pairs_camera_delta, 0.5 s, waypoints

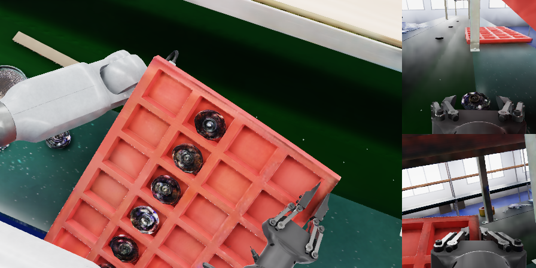R 193 90 839, 58 -69 43, 79 61 -8, 19. L 89 44 1060, 85 51 14, -42 81 -40, 77. Camera 984, 0 -45 -90

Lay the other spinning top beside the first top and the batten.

R: position x=+1 y=-3 z=-2 rotation rx=+0.3 ry=+0.1 rz=-0.4 grip=-19 | L: position x=+4 y=+3 z=+6 rotation rx=+0.1 ry=+0.0 rz=-0.1 grip=-66
